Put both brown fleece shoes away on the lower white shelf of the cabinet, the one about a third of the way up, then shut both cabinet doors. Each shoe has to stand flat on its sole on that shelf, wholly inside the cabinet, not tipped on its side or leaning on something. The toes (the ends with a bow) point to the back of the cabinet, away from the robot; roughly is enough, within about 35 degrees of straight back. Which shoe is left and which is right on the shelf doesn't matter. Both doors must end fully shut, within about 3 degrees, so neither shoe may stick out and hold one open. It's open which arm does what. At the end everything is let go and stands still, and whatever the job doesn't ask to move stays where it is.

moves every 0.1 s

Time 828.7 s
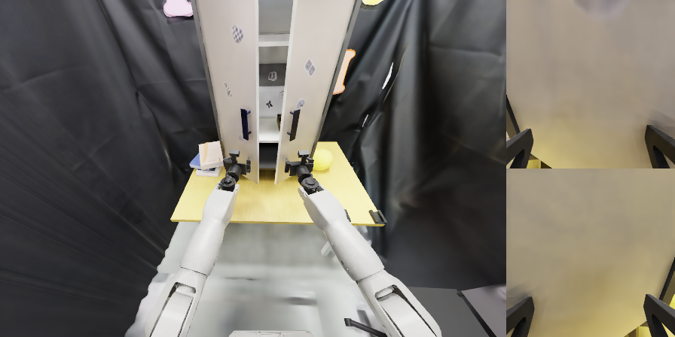C543 R550635412496509599600500504088e583643255 L482635417517509598599501483089e450643258 E500542

R467493554501508501500 L537495550500493499500
R477494550501507501500e456476545 L527495548500494499500
R485494546501506501500 L519494544500494500500
R489494534501504501500 L514495533501496500500
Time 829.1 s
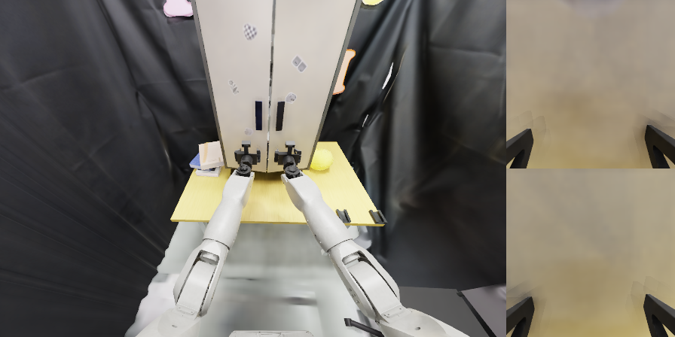C543 R542635431505509599600501495088e568635270 L492635434508510599600500492089e464634273 E500542

R493495525 L510495524501497500500
R497495505 L504494505
R499494490 L501497489
R499500469 L498501469
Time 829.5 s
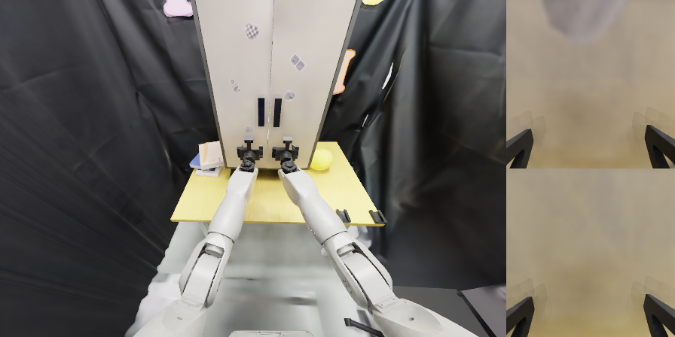C543 R540631432506507600600502494088e566634273 L494631435506508600600499494089e467633274 E500542

R501506455 L495506456
R501508459 L495508460
R501508471 L497508472
R501504487 L498505487e491506490
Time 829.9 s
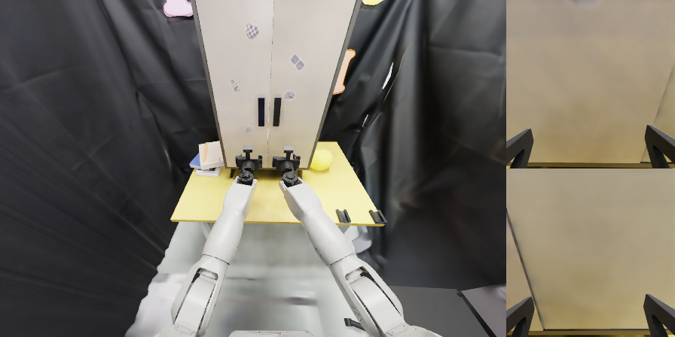C543 R539635418506510599600501494088e569641261 L493635421506510599600500494089e463641263 E500542

R502497496 L499497496e493501498
R502495500 L498496501
R502496500 L498497502
R502498501 L499497501
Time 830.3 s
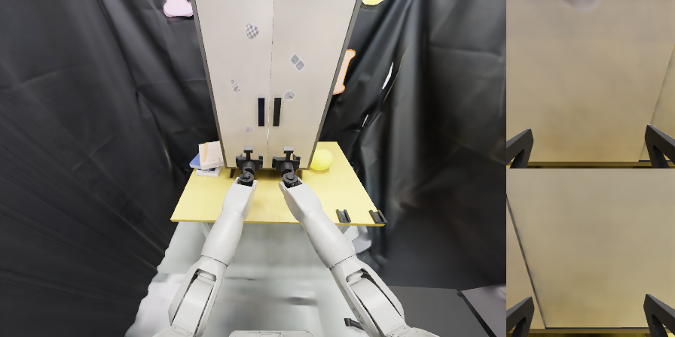C543 R539635418506509599600501494088e569642261 L493634421506509599600500494089e462641262 E500542

R502498501 L499497501
R501498500
R501498500
hold
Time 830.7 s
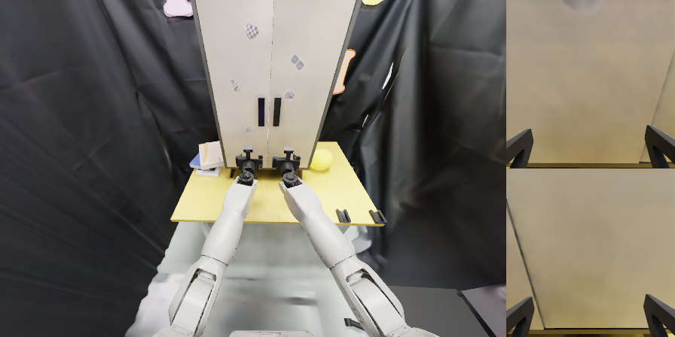C543 R539635418506509599600501494088e569642261 L493634421506509599600500494089e462641263 E500542

hold
hold
hold
hold
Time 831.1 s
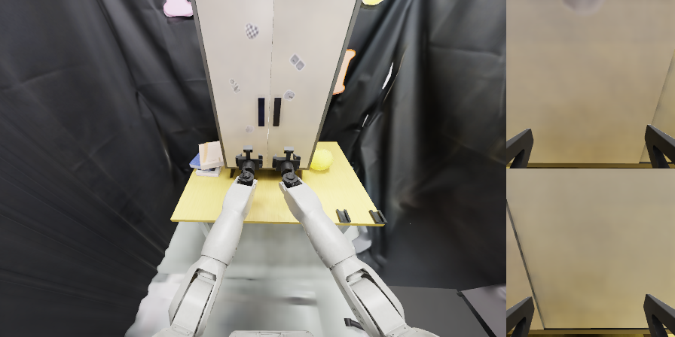C543 R539635418506509599600501494088e569642261 L493634421506509599600500494089e462641263 E500542

hold
hold
hold
hold
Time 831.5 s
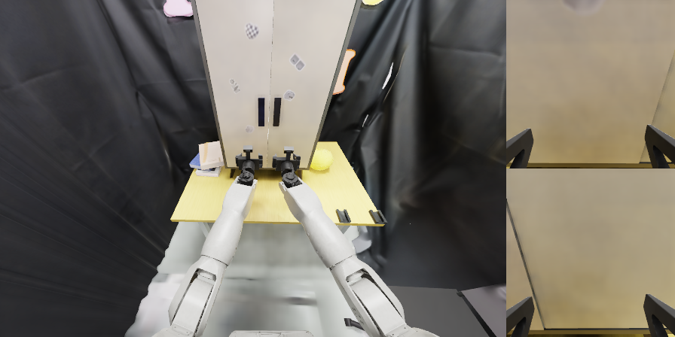C543 R539635418506509599600501494088e569642261 L493634421506509599600500494089e462641263 E500542

done
